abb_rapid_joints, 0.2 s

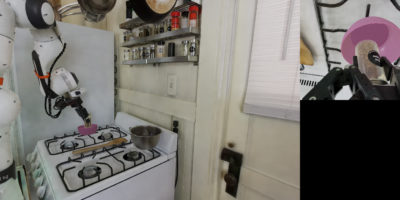R joints 27 13 20 -130 -50 144 85, 426 379 136, 41 -12 -90, 0 99 -14, 42. Camera 68 -656 451, 64 75 -17, 76 -64 2
MoveAbsJ [27.2,13.0,20.1,-130.2,-49.9,143.9,84.7], vmax, fine, tool0;
g_MoveTo 42.2;

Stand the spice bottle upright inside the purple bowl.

MoveAbsJ [27.9,16.2,18.8,-129.5,-54.6,146.2,89.8], vmax, fine, tool0;
g_MoveTo 1.5;
